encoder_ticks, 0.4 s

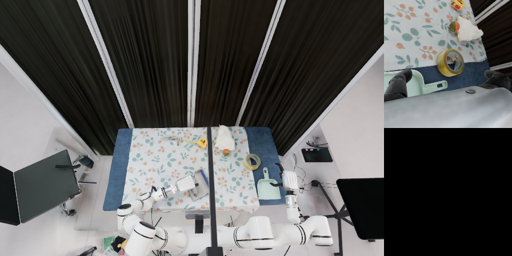R joints 1 -67 5 -82 -85 88 15, 348 -443 197, 58 52 -63, 80 -22 56, 106, tips -5 66 143, -9 160 139, -19 85 83, -35 87 75, -51 85 66. L joints -28 -114 -32 -46 -18 -65 176, 328 21 47, 12 -50 -86, 19 -84 51, 0, tips -2 100 106, 16 108 137, 24 79 93, 38 81 81, 52 81 67. Camera -86 48 1362, 54 -1 -84, -1 -100 1
2056,1285,2105,1110,1085,3047,2215,106,-5,66,143,-9,160,139,-19,85,83,-35,87,75,-51,85,66,1725,751,1689,1530,1845,1305,4056,0,-2,100,106,16,108,137,24,79,93,38,81,81,52,81,67

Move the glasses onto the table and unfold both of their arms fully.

2089,1284,2079,1068,1019,3045,2140,83,-4,79,138,-11,149,141,-19,85,83,-35,87,75,-51,85,66,1817,872,1664,1171,1801,1638,4089,0,-2,100,106,16,108,137,24,79,93,38,81,81,52,81,67
